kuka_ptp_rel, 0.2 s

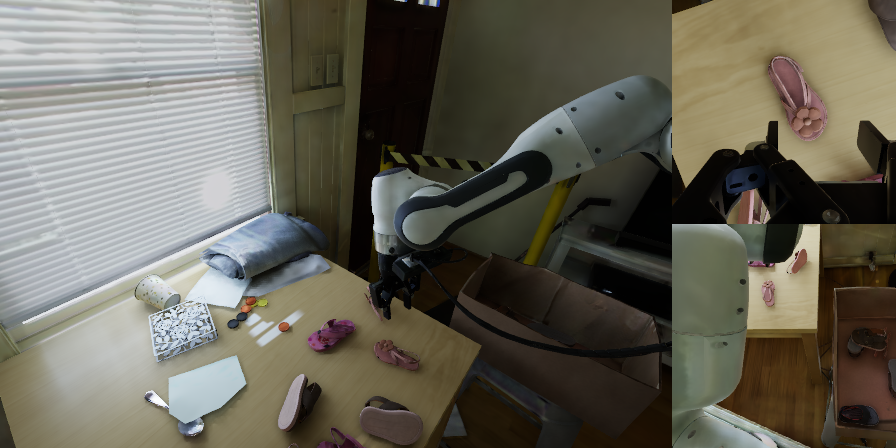R joints 3 49 25 -88 -17 120 32, 583 265 165, -24 -2 -97, -1 100 -2, 62. Camera 176 702 754, 73 -45 -52, -51 -86 3

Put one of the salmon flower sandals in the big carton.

PTP_REL {A1 0.93, A2 3.50, A3 -0.30, A4 4.58, A5 -0.03, A6 -1.60, A7 -1.20}
GRIP(61.2)
